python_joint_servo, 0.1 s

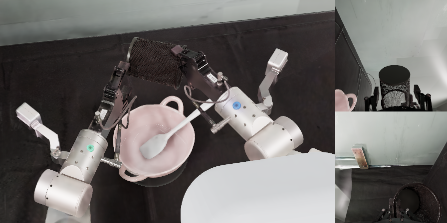R joints 34 32 -55 -96 132 -17 -1, 568 -8 236, 85 53 0, 0 -1 -100, 5. L joints -3 7 6 -97 -97 21 6, 546 99 196, 89 -46 1, -1 0 100, 70. Camera -102 99 1055, 55 -7 -83, -13 -99 0
right.servo_j([0.586, 0.561, -0.959, -1.684, 2.305, -0.297, -0.015])
right.gripper.move(0.005)
left.servo_j([-0.047, 0.115, 0.109, -1.688, -1.691, 0.375, 0.102])
left.gripper.move(0.070)

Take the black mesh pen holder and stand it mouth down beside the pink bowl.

right.servo_j([0.568, 0.542, -0.940, -1.676, 2.297, -0.298, -0.016])
right.gripper.move(0.000)
left.servo_j([-0.057, 0.131, 0.127, -1.686, -1.713, 0.362, 0.117])
